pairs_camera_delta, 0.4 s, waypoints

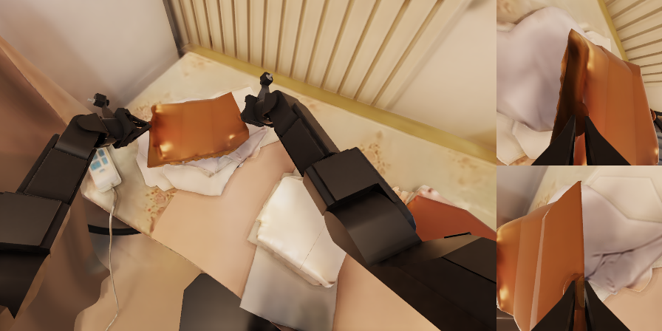R -13 -148 669, -56 -3 83, 82 15 56, 9. L -302 -116 652, 46 -24 86, 71 -48 -51, 9. Base. Camera 710, -1 -51 -86

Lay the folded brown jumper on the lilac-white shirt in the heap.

R: position x=-2 y=+1 z=+0 rotation rx=+0.0 ry=-0.1 rz=+0.0 grip=-9 | L: position x=+0 y=+0 z=+0 rotation rx=+0.1 ry=+0.0 rz=-0.1 grip=-9 | base forward=+1 left=-2 turn_left=+1.0
